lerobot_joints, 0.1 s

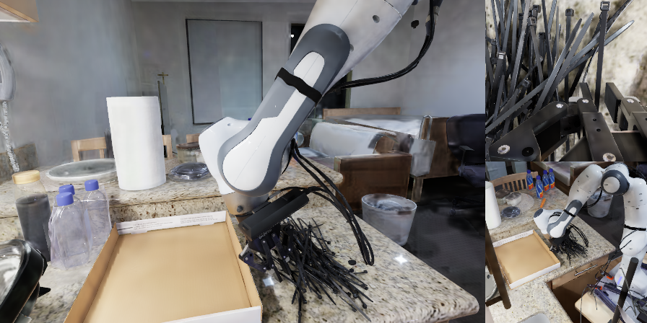R joints 4 16 20 -131 -21 124 38, 416 136 24, -22 -32 -92, -6 95 -32, 19. Camera 9 422 394, 87 -43 -24, -45 -90 -2
{"j1.pos": 3.8, "j2.pos": 15.8, "j3.pos": 19.9, "j4.pos": -130.8, "j5.pos": -21.0, "j6.pos": 124.4, "j7.pos": 38.4, "grip.pos": 22}

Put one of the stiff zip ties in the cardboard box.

{"j1.pos": 3.8, "j2.pos": 15.8, "j3.pos": 19.9, "j4.pos": -130.8, "j5.pos": -21.0, "j6.pos": 124.4, "j7.pos": 38.4, "grip.pos": 0}
